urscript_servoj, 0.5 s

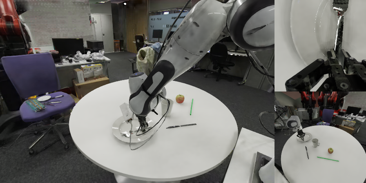R joints 39 38 -26 -116 18 147 120, 570 109 34, -3 -11 -99, 88 -47 3, 14. Camera 179 563 567, 62 -65 -44, -72 -69 -1
servoj([0.6808, 0.6684, -0.4534, -2.0192, 0.3090, 2.5608, 2.1020])
rq_move(215)

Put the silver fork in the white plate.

servoj([0.6468, 0.6793, -0.4323, -1.9859, 0.3172, 2.5273, 2.1028])
rq_move(255)
